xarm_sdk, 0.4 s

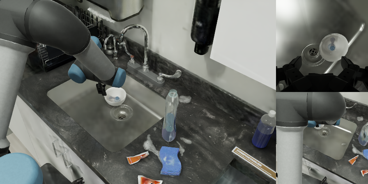R 576 353 16, 23 4 -97, 79 57 22, 85. Camera -64 -488 903, 54 52 -66, 70 -71 0
arm.set_servo_cartesian([576.2, 353.2, 15.5, 167.5, 5.5, 124.3])
arm.set_gripper_position(846)

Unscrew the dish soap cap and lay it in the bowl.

arm.set_servo_cartesian([570.1, 353.4, 23.8, 167.4, 5.6, 124.4])
arm.set_gripper_position(848)
